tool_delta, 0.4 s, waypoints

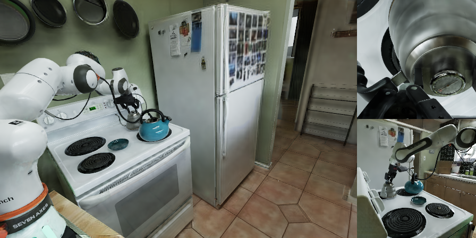R -374 414 1238, 4 94 34, -99 0 11, 55. Camera 545, -3 37 93, 100 8 0

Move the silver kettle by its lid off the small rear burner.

R499501503500500500447
